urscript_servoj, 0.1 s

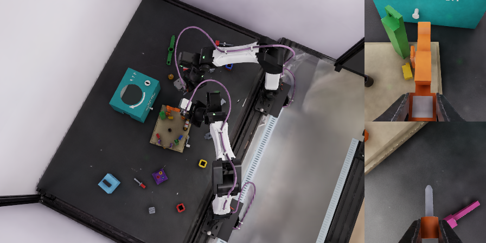R joints 16 104 72 -44 -21 -42, 349 -145 72, 12 40 -91, 87 -48 -9, 12. L joints -60 113 80 -32 -44 -57, 319 -25 103, 75 7 -66, 11 -99 2, 19. Camera 192 275 1369, 9 -20 -98, -90 -43 0
servoj([0.2817, 1.8185, 1.2592, -0.7706, -0.3581, -0.7312]) # right
rq_move(220) # right
servoj([-1.0491, 1.9742, 1.4029, -0.5644, -0.7619, -0.9968]) # left
rq_move(198) # left

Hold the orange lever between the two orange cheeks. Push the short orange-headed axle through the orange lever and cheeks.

servoj([0.2511, 1.9473, 1.4195, -0.9008, -0.5466, -0.9804]) # right
rq_move(255) # right
servoj([-1.0582, 2.0265, 1.3500, -0.4936, -0.8133, -1.0325]) # left
rq_move(255) # left
